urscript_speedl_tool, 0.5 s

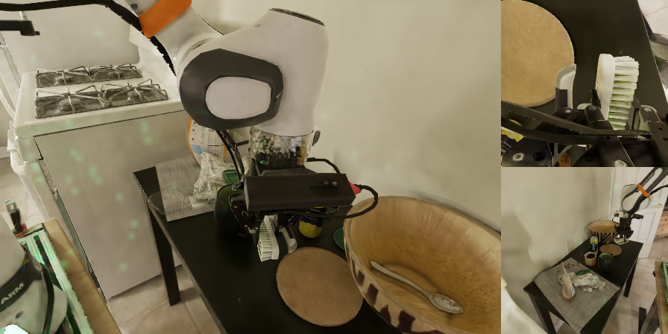R 41 357 336, -4 100 -1, -99 -4 -15, 29. Camera 512, 2 53 85, 100 -4 0

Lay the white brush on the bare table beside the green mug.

speedl(in_tool([-0.042, 0.108, 0.049, -0.01, 0.00, -0.25]), a=5)
rq_move(255)
